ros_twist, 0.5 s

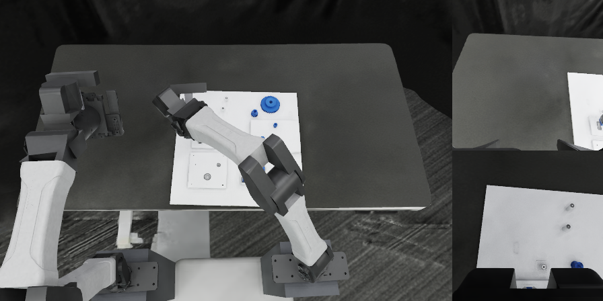R 394 31 46, 55 -13 -82, -6 -99 12, 6. L 339 249 225, 74 0 -67, 1 -100 1, 74. Camera -39 -22 909, 39 -2 -92, -5 -100 1

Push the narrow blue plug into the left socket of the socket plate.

right_twist: {linear: {x: -0.019, y: -0.001, z: -0.017}, angular: {x: 0.00, y: 0.00, z: 0.00}}
right_gripper: {position: 0.000}
left_twist: {linear: {x: 0.000, y: 0.000, z: 0.000}, angular: {x: 0.00, y: 0.00, z: 0.00}}
left_gripper: {position: 0.073}
